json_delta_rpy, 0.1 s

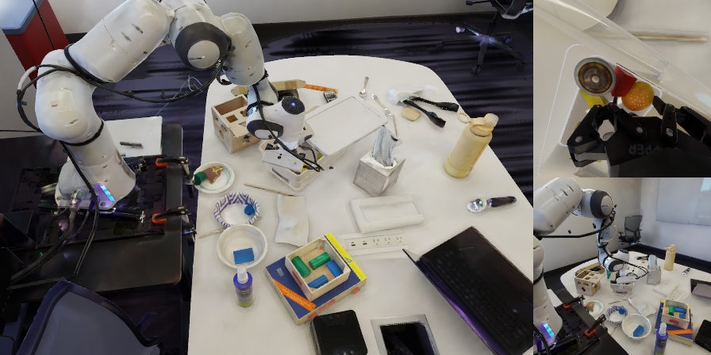R 546 149 15, -3 14 -99, -90 42 9, 76. Camera 353 -753 1087, 9 62 -78, 99 -14 0

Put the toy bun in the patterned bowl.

{"arm": {"rotation": {"roll": -0.3, "pitch": 0.0, "yaw": 0.1}}}
